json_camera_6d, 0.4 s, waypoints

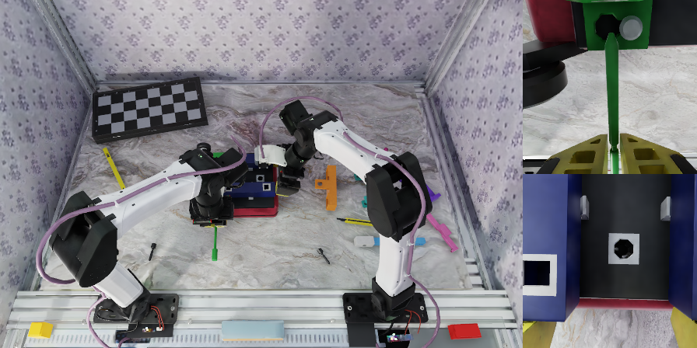R 45 7 994, -42 48 77, -5 -86 51, 76. L -114 124 916, 1 55 83, 100 -3 1, 5. Camera 953, 0 -50 -86
{"right": {"position": [0.045, 0.007, 0.994], "rotation": [-0.908, -0.179, -0.380, -0.047, -0.856, 0.515], "gripper": 0.076}, "left": {"position": [-0.114, 0.124, 0.916], "rotation": [-0.027, -0.834, 0.552, 1.000, -0.027, 0.008], "gripper": 0.005}}

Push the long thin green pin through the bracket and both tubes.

{"right": {"position": [0.041, -0.002, 0.990], "rotation": [-0.904, -0.191, -0.382, -0.029, -0.866, 0.500], "gripper": 0.076}, "left": {"position": [-0.114, 0.124, 0.916], "rotation": [-0.027, -0.833, 0.552, 1.000, -0.027, 0.008], "gripper": 0.000}}
